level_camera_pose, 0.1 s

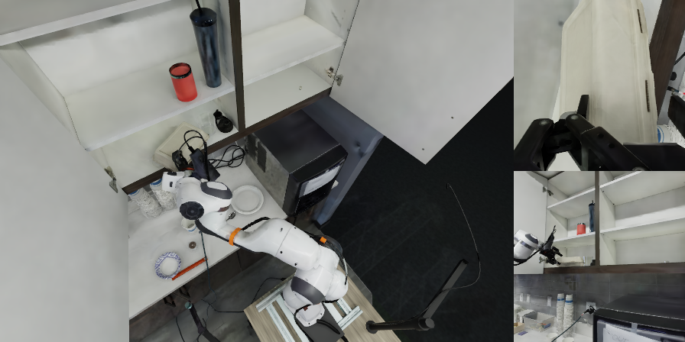R -293 815 601, -30 41 86, 45 86 -25, 76. Camera 1530, 0 83 56, 100 0 0
R427704400470541586545586475076

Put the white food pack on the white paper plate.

R425704403469540586543587475076
